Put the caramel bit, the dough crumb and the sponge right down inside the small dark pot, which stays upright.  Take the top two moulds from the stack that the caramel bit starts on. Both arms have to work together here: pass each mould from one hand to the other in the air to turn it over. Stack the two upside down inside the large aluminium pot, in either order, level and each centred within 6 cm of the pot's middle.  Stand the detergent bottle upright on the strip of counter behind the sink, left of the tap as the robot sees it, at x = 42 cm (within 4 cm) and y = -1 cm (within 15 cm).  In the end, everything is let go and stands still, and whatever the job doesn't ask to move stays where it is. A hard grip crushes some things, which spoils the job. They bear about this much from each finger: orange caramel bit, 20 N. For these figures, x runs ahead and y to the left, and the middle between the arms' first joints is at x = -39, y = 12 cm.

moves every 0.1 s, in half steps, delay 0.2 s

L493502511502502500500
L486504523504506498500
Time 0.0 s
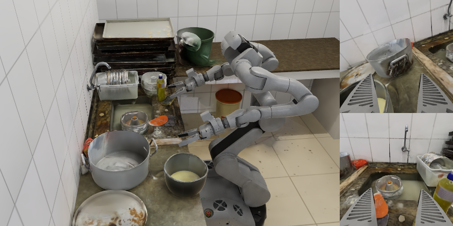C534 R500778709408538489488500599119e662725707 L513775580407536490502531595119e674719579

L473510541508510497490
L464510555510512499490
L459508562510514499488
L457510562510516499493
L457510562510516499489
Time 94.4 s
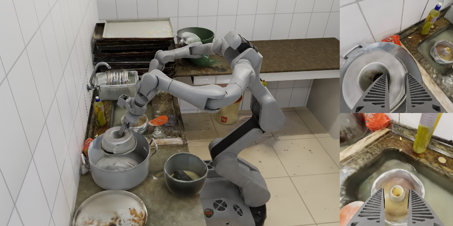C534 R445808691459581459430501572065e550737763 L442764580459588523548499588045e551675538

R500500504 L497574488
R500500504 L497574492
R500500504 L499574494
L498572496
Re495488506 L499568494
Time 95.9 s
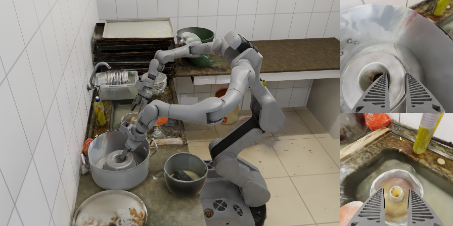C534 R445807691458582460430500572065e549735763 L441799577460588524548498588045e549689538

L494512497
L494514497
L496512500
L496508500498500502520
Re498492504 L496504500498500502520
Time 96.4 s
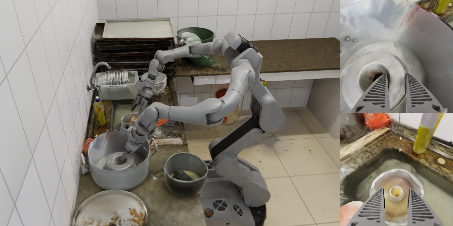C534 R445807691458582460430500572065e549735763 L441802577460588524548498588045e548690538

Re498492504 L496502502500502502518
R496496502
hold
hold
hold
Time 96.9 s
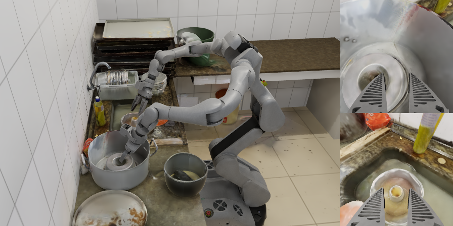C534 R445807691459582460430500572065e549735764 L441802577459588524549499587064e548690538

hold
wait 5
R498516498 L500470500
R494530495 L500440500
R493538491 L500420502
R497526492 L502444502
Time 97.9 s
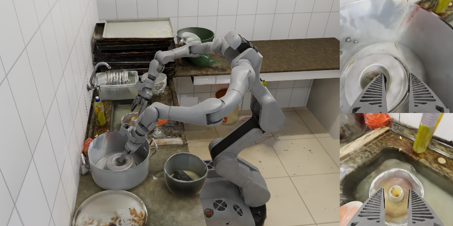C534 R444810691458582460431499572065e549735763 L441798577459588523549500587064e549688537

R497528492 L502444502
R495538493 L504432502
R495544491 L500418502
R497532492 L500442502
R501532494 L500472504
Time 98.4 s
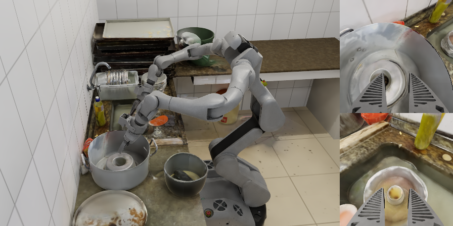C534 R442818690458582460431499572065e549739760 L441782577459588523549500587064e551683537

R500538496 L504490504
R502530496500500498494 L504494504
R502514496500500498494 L504494504
R502506498500500500460 L504496504
R502502500500500500460 L504496504
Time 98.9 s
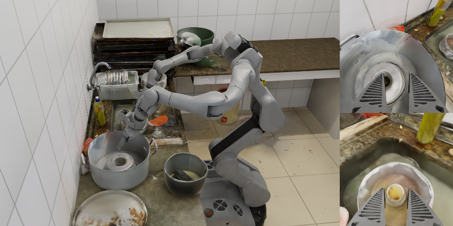C534 R442824689458582460431500572058e549741758 L440779576459588523549500587064e551680537

R502502502500500500468 L502498504
R502502502502500500468
R502502502502500500468
R502474502
R502444502
